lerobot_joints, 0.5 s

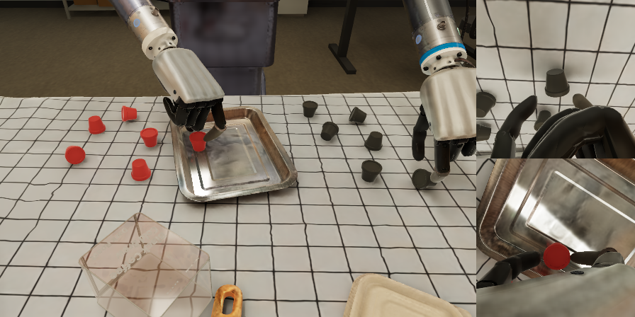R joints 61 -92 8 -94 -37 44 -63, 375 -34 34, -10 9 -99, 73 69 -1, 33, tips 0 95 118, -10 126 143, -23 81 103, -33 82 79, -50 83 72. L joints -51 -79 -3 -80 27 47 43, 468 321 40, 1 -32 -95, 100 3 0, 39, tips 17 90 122, 37 122 141, 35 78 87, 45 82 71, 57 85 57. Camera 863 31 362, -79 1 -62, 0 100 1
{"right_j1.pos": 60.9, "right_j2.pos": -92.3, "right_j3.pos": 8.3, "right_j4.pos": -94.1, "right_j5.pos": -36.6, "right_j6.pos": 44.4, "right_j7.pos": -63.2, "right_grip.pos": 31, "right_thumb_x.pos": 0.3, "right_thumb_y.pos": 95.2, "right_thumb_z.pos": 118.5, "right_index_x.pos": -10.0, "right_index_y.pos": 125.5, "right_index_z.pos": 142.8, "right_middle_x.pos": -23.1, "right_middle_y.pos": 80.6, "right_middle_z.pos": 103.0, "right_ring_x.pos": -33.1, "right_ring_y.pos": 82.2, "right_ring_z.pos": 78.9, "right_little_x.pos": -50.0, "right_little_y.pos": 83.2, "right_little_z.pos": 71.6, "left_j1.pos": -51.0, "left_j2.pos": -79.5, "left_j3.pos": -2.7, "left_j4.pos": -80.2, "left_j5.pos": 26.7, "left_j6.pos": 47.0, "left_j7.pos": 43.2, "left_grip.pos": 38, "left_thumb_x.pos": 17.0, "left_thumb_y.pos": 90.2, "left_thumb_z.pos": 121.6, "left_index_x.pos": 37.3, "left_index_y.pos": 121.9, "left_index_z.pos": 141.5, "left_middle_x.pos": 35.1, "left_middle_y.pos": 78.0, "left_middle_z.pos": 87.2, "left_ring_x.pos": 44.7, "left_ring_y.pos": 82.4, "left_ring_z.pos": 70.7, "left_little_x.pos": 56.9, "left_little_y.pos": 84.7, "left_little_z.pos": 57.0}

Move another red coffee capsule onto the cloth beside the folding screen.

{"right_j1.pos": 44.1, "right_j2.pos": -95.5, "right_j3.pos": 11.1, "right_j4.pos": -92.6, "right_j5.pos": -55.7, "right_j6.pos": 56.2, "right_j7.pos": -47.5, "right_grip.pos": 42, "right_thumb_x.pos": 0.0, "right_thumb_y.pos": 94.2, "right_thumb_z.pos": 120.2, "right_index_x.pos": -9.8, "right_index_y.pos": 127.5, "right_index_z.pos": 143.2, "right_middle_x.pos": -23.1, "right_middle_y.pos": 80.6, "right_middle_z.pos": 103.0, "right_ring_x.pos": -33.1, "right_ring_y.pos": 82.2, "right_ring_z.pos": 78.9, "right_little_x.pos": -50.0, "right_little_y.pos": 83.2, "right_little_z.pos": 71.6, "left_j1.pos": -69.7, "left_j2.pos": -91.4, "left_j3.pos": 3.2, "left_j4.pos": -81.1, "left_j5.pos": -5.8, "left_j6.pos": 69.8, "left_j7.pos": 74.9, "left_grip.pos": 44, "left_thumb_x.pos": 16.9, "left_thumb_y.pos": 90.4, "left_thumb_z.pos": 121.4, "left_index_x.pos": 37.3, "left_index_y.pos": 121.6, "left_index_z.pos": 141.4, "left_middle_x.pos": 35.1, "left_middle_y.pos": 78.0, "left_middle_z.pos": 87.2, "left_ring_x.pos": 44.7, "left_ring_y.pos": 82.4, "left_ring_z.pos": 70.7, "left_little_x.pos": 56.9, "left_little_y.pos": 84.7, "left_little_z.pos": 57.0}
